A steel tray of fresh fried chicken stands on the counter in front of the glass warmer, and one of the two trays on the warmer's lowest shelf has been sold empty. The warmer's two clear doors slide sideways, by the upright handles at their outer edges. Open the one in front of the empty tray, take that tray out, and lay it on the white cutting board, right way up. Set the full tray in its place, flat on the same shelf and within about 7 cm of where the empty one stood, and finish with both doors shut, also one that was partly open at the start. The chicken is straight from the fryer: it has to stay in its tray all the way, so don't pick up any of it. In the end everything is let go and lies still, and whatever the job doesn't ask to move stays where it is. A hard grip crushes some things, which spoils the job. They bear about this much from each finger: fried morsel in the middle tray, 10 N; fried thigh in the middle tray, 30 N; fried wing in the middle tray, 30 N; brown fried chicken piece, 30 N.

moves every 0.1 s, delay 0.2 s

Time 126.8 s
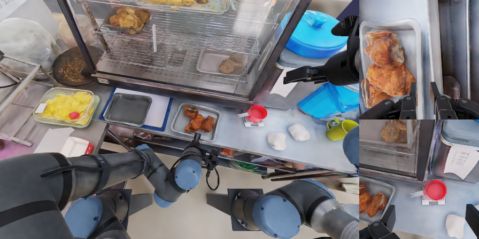C564 R591591328501588547600498500087 L521677308518579558476561425020

L505510508498500501500
L505510509
L505512511
L505512510
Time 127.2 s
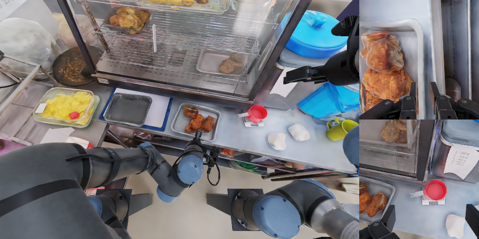C564 R591591328501588547600498500087 L522681311518580557476560424020

L505510509499500500500
L504510509
L503511510
L502509507
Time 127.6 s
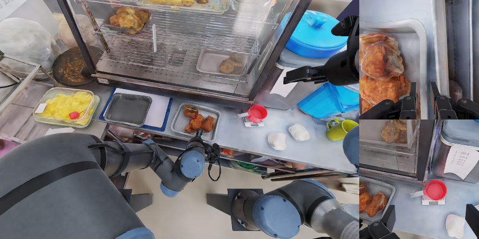C564 R591591328501588547600498500087 L524685315518581556476559423020

L502506504
L502504503
L501503502500500500480
L501501501500500500480
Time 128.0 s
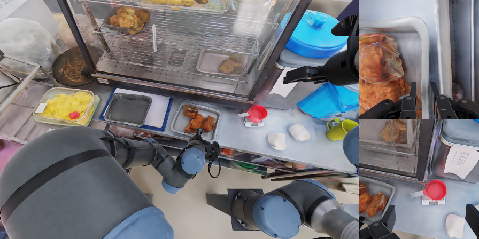C564 R591591328501588547600498500087 L525688317517581556475559423020

L500500500500500500480
L500500500500500500495
L500500500500500500494
L500500500500500500494
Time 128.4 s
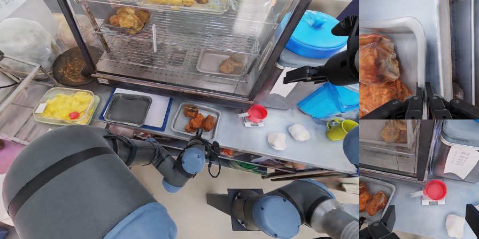C564 R591591328501588547600498500087 L525688317517581556475559423006

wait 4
L499500496500498500494
L498500491500496500494
L497500486500495500494
L497499486500495500494
L497499486500495500494
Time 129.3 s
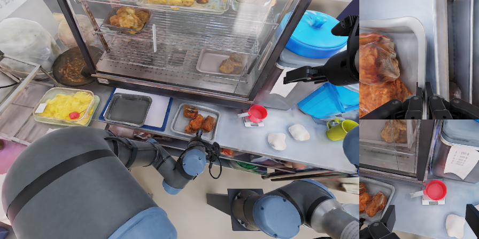C564 R591591328501588547600498500087 L524689315516581556478558422006

L497498487500495500494
L498499491500497500514
L499499497500498500509
L500499500500500500509
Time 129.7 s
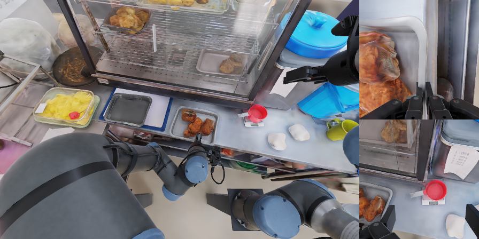C564 R591591328501588547600498500087 L523689310512581557482558421005

hold
hold
hold
hold
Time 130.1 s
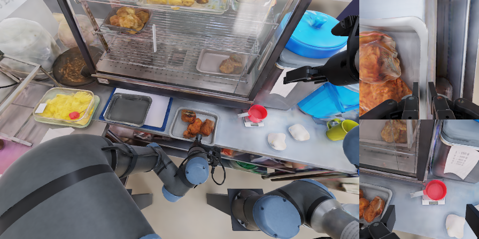C564 R591591328501588547600498500087 L523688310512581557483558421014

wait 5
L500503502
L501506504
L501507504
L501506503
L501504502
L501504503
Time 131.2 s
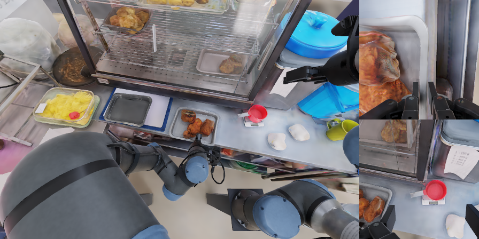C564 R591591328501588547600498500087 L523690311512581557483558421014

L501502502
hold
L500500500500500500485
L500500500500500500485
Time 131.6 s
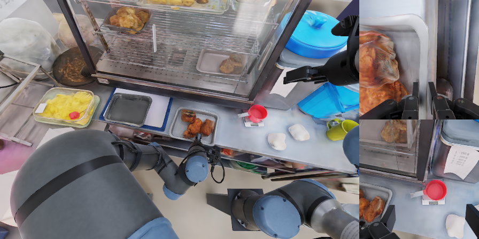C564 R591591328501588547600498500087 L524691312512581557483558421014

L500500500500500500485
L500500500501500500491
L500500500501500500491
L500500500500500500491
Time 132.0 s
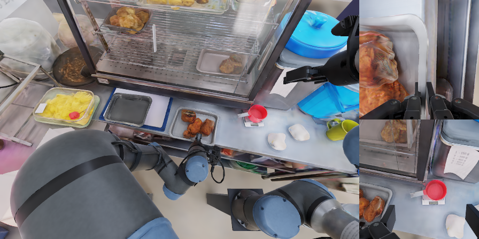C564 R591591328501588547600498500087 L524691312512581557483558421009

hold
hold
hold
hold
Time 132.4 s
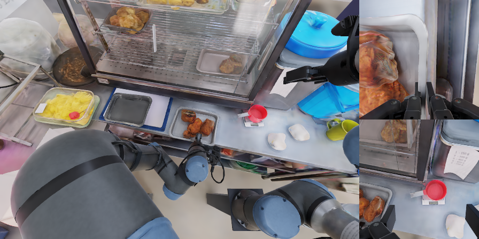C564 R591591328501588547600498500087 L523691312512581557483558420009

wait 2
L500495501
L499490501
L498485501
L498484501
L498483501
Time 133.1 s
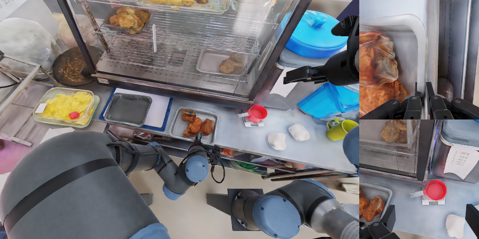C564 R591591328501588547600498500087 L523689312512581557483558421008

L498484501
L499489501
L500495501
hold
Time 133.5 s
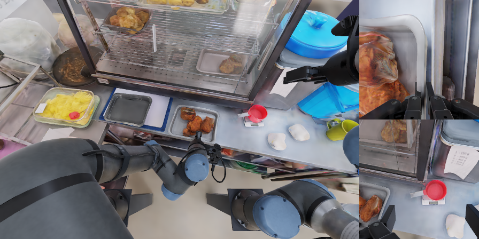C564 R591591328501588547600498500087 L523684312512581557483558420008

hold
L495496501
L489493503
L480487504
L476485506501499500492
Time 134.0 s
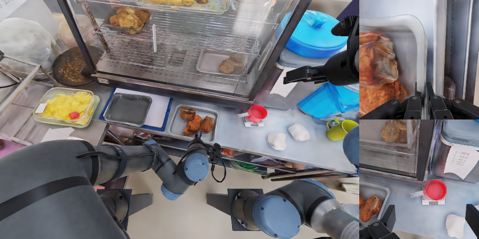C564 R591591328501588547600498500087 L522683312512581557483558421008

L469480507
L465478508
L459473509
L457473510
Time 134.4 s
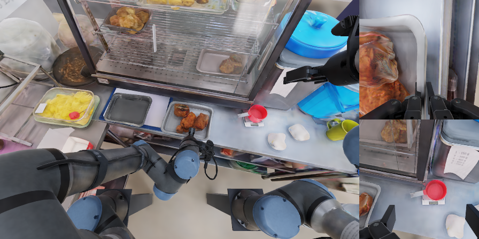C564 R591591328501588547600498500087 L512677314511581558483559421008

L456472511
L456472510501500499492
L456472510
L456472510
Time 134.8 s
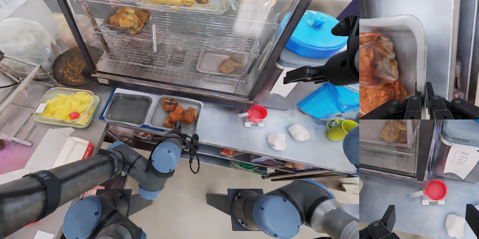C564 R591591328501588547600498500087 L497667318511581558483559421008

L456472510
L456472510
L456473510501500500492
L457473510
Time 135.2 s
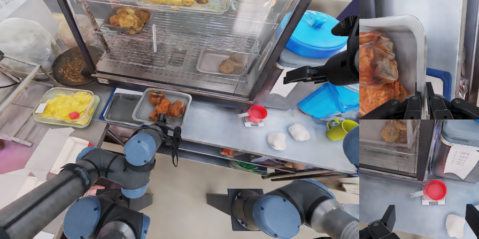C564 R591591328501588547600498500087 L481657322512580558484559421008

L457472510
L456471510
L456471511501500500492
L456471511
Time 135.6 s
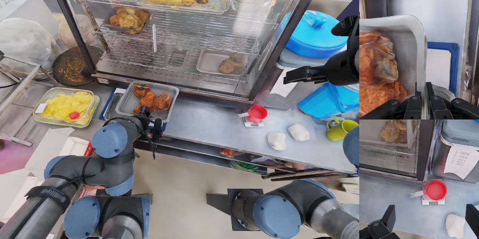C564 R591591328501588547600498500087 L465647325512580559484560422008

L456471511502500500492
L456471511
L456472510
L457471511
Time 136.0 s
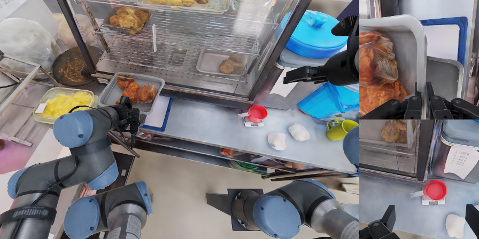C564 R591591328501588547600498500087 L449637329512579560484561422008

L459472510
L461474510
L466478508501500499492
L470481507
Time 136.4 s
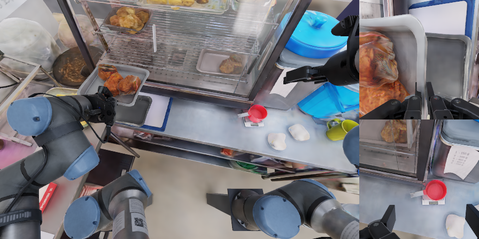C564 R591591328501588547600498500087 L433627333512579560484561423008

L478485505
L482488505
L491494503
L496497502
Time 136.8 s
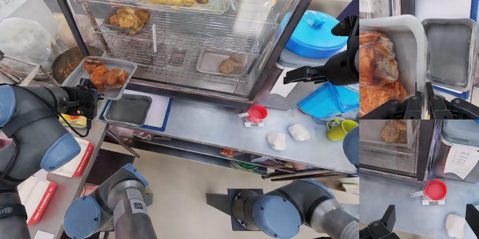C564 R591591328501588547600498500087 L423621335512579561485562423008

hold
hold
L502502506
L503505511
L503508514
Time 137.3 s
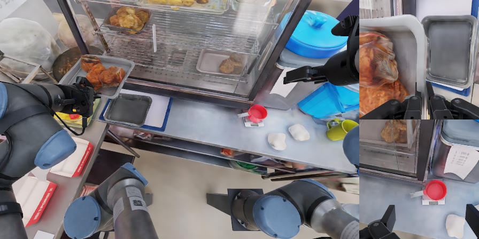C564 R591591328501588547600498500087 L421620336512579561485562423008

L503509514
L502507510
L502507511
L502507511
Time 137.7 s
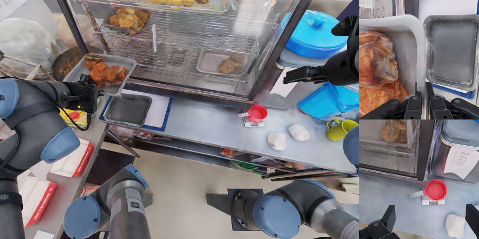C564 R591591328501588547600498500087 L422622340513578561484562423008

L504509514
L503508514
L503509514
L503508514
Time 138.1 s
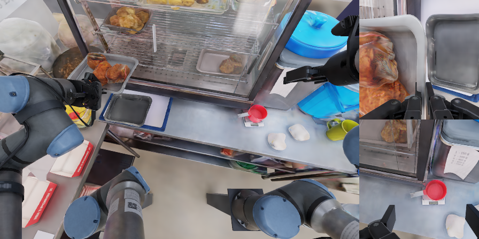C564 R591591328501588547600498500087 L423624345513578561484562423008

L503508514
L503508514
L502505510
L502504510500499500492
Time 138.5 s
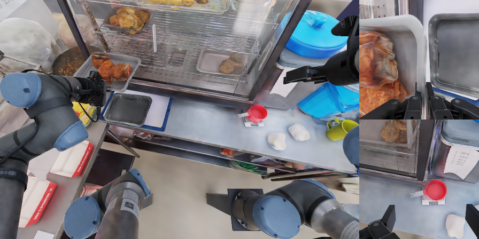C564 R591591328501588547600498500087 L424628349513579561485562423008

L502505511
L503507515
L503508514
L503507515
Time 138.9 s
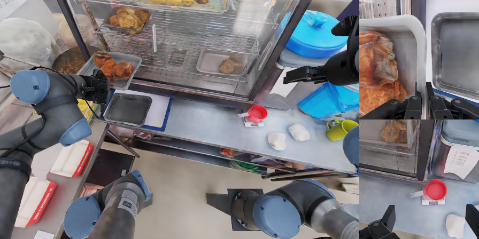C564 R591591328501588547600498500087 L425630353512579561485562423008

L502508514
L503507515
L503508514
L502505510
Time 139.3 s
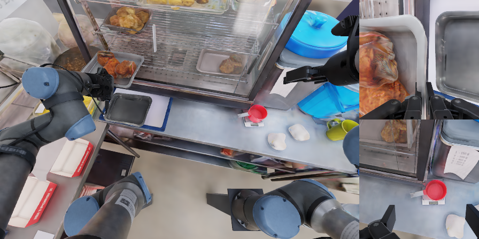C564 R591591328501588547600498500087 L426633358512579561485562423008

L501505510
L502505511
L503507515
L503507515
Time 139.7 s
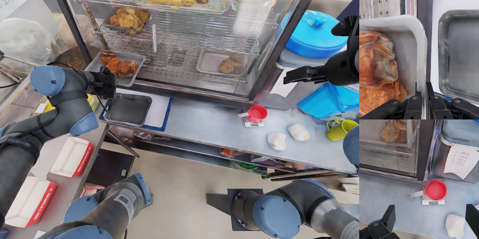C564 R591591328501588547600498500087 L427635362512579561485562423008

L502507515
L503508515
L503508514
L503508515
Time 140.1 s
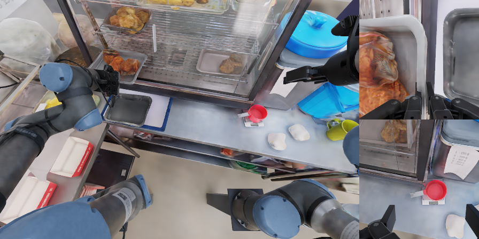C564 R591591328501588547600498500087 L428638368512579561485562423008

L502505510
L502502511
L503500512
L503500517
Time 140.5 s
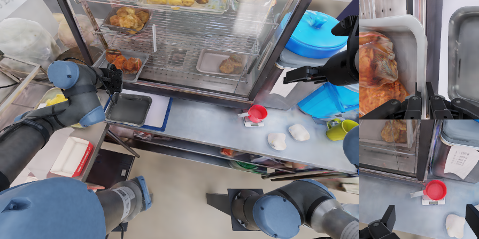C564 R591591328501588547600498500087 L429641372512579560485562423008

L503501517
L503501517
L503501516
L503501516
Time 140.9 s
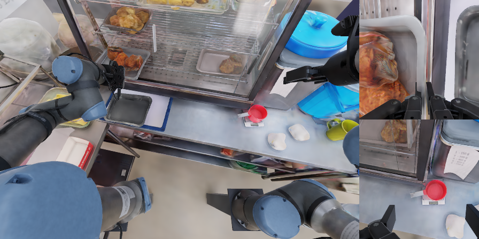C564 R591591328501588547600498500087 L430641377512579560485562423008

L503501517
L503500511
L502499511
L502499512
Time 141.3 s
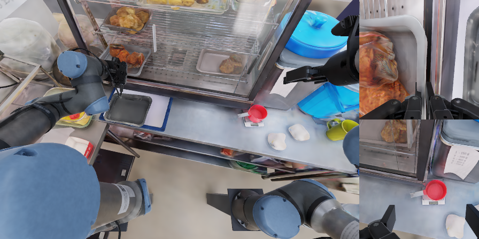C564 R591591328501588547600498500087 L432642383512579560485562423008

L503500517
L504500517
L504500517
L504499517
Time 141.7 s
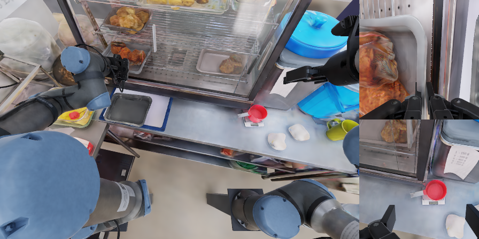C564 R591591328501588547600498500087 L433642388512579560485562423008

L503500516
L503499517
L502500511
L503500512
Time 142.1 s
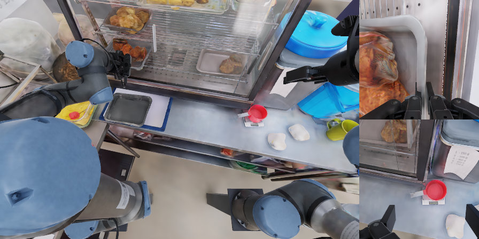C564 R591591328501588547600498500087 L434641393512579561485562423008

L503501512
L504500517
L503500516
L503500516
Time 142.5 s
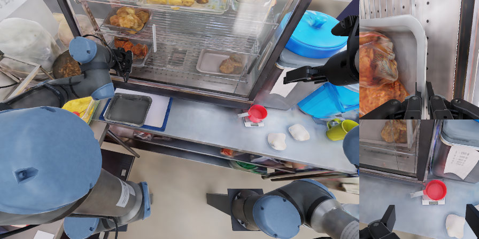C564 R591591328501588547600498500087 L435641398512579561485562423008

L503500516
L503500516
L504500517
L502501511
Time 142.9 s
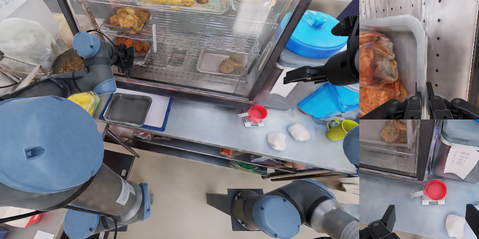C564 R591591328501588547600498500087 L436641404512579561485562423008

L502504510499500501492
L502507510
L503509514498500501492
L503509514
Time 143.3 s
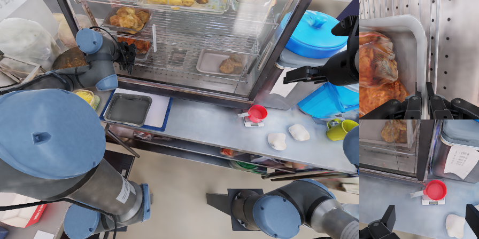C564 R591591328501588547600498500087 L437642408512579560485561423008

L503508514
L503508511499500500492
L502507509
L501509507
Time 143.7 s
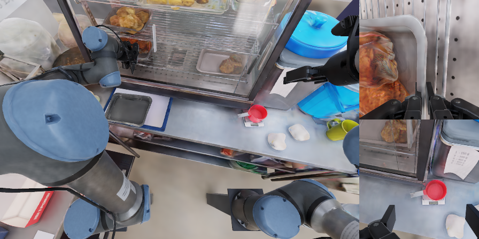C564 R591591328501588547600498500087 L438645413511580559484560421008

L501507504
L500502503
L500499501500499500514
L500499501500499500510
